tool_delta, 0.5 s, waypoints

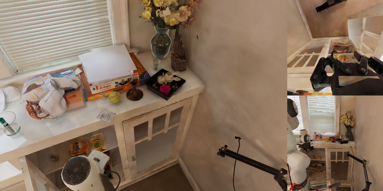R -191 787 253, -7 97 22, -93 1 -37, 82. Camera 749, 0 72 69, 100 0 0

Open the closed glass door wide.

R452445523499493503504
